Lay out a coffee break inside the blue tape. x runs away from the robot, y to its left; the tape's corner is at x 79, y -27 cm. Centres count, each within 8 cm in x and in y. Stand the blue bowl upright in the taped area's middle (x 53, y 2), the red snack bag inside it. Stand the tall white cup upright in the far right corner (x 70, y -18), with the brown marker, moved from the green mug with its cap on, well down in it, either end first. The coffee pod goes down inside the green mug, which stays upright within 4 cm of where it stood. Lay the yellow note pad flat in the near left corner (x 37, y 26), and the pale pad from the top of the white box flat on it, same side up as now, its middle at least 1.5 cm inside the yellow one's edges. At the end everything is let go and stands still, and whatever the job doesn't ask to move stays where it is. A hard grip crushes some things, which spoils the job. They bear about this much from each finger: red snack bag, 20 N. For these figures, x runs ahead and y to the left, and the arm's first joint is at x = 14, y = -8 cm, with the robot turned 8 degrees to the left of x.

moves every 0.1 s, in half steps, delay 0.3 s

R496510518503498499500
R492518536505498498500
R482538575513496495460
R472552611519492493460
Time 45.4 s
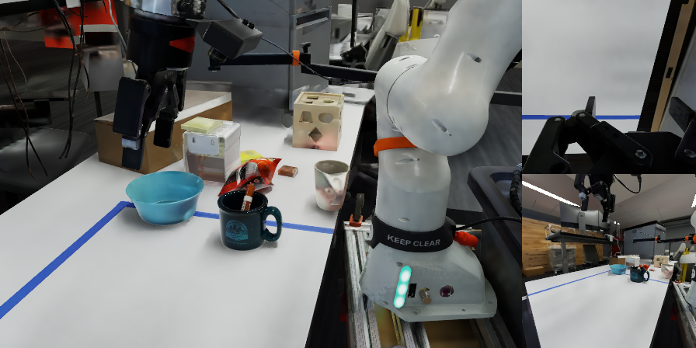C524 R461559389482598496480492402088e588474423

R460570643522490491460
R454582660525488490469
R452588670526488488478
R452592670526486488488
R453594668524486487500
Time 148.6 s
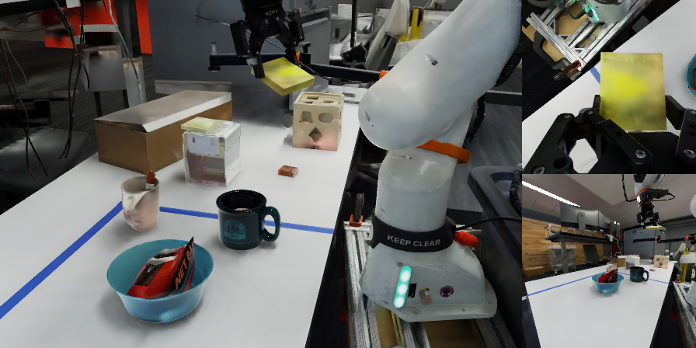C524 R506551475523596485421510440076e579474407

R492478512504504500490
R496484509
R497492505
hold
hold
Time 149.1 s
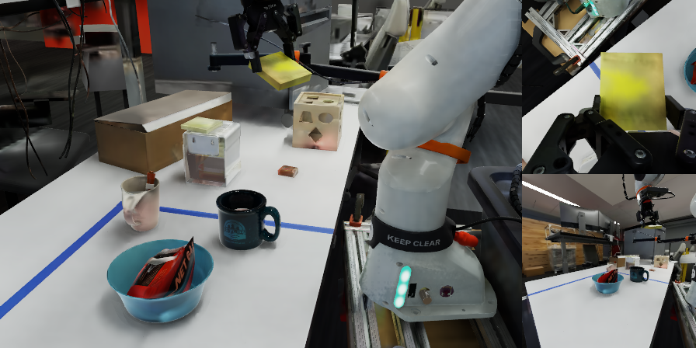C524 R504549477521597487421509440076e579474406

hold
hold
hold
R504498497
R503498499
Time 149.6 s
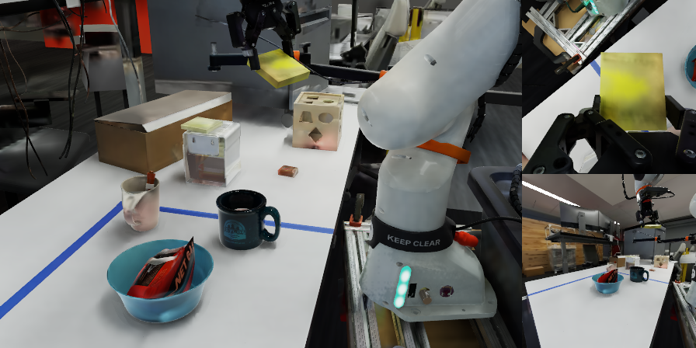C524 R504548477521597488420510441076e578474406

hold
R498508481500494500490
R493518463501490498490
R484538428497482496490
R477556396495474496490
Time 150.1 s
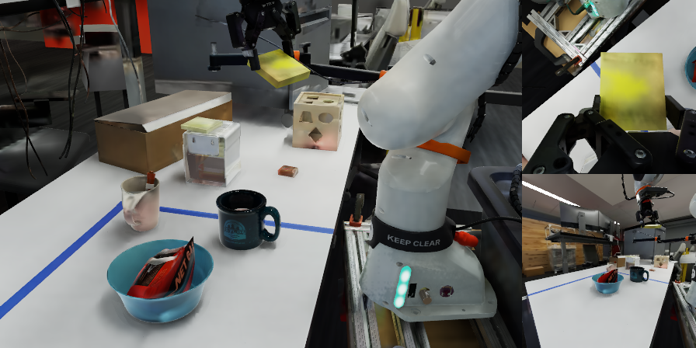C524 R504548477522597487420510441076e578474407

R470578364494470495490
R469592343494466495490
R468602336494466495490
R467608338495466497490
R464612343494466499490
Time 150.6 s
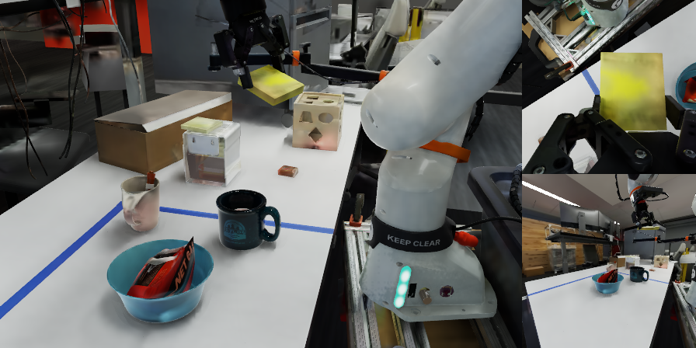C524 R499555462529595487429512431076e578474407

R462616347492468498490
R462620349491468496490
R459622350489470495490
R459622354487472494490
R460622357487474494490
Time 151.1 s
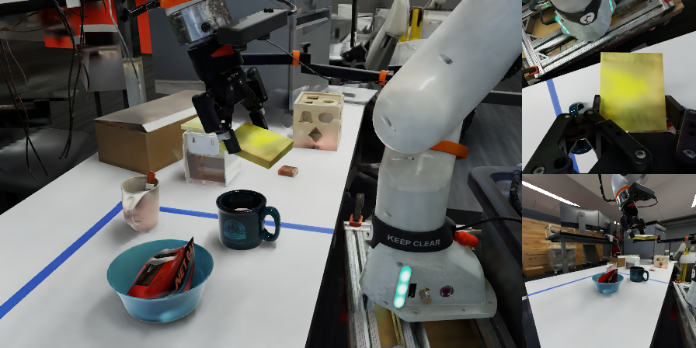C524 R493570434536593490446512417076e579474409

R462612371487478494490
R462602380488482492490
R462594389487484494490
R461590392487486494490
R463590396489486495490
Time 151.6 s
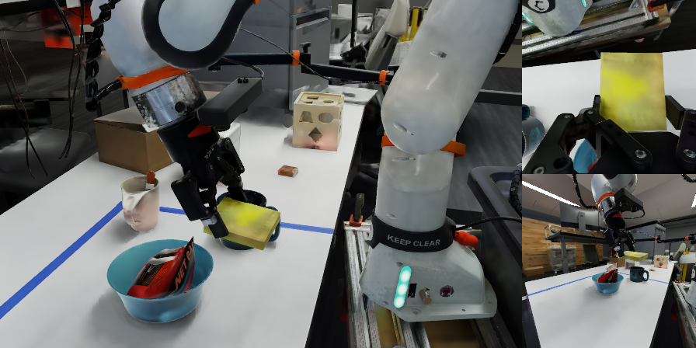C524 R488590407542590493464510407076e564470415

R464592399491486496490
R464596403491486496490
R466600404491486496490
R466606408494486495490
R469610412494486495490
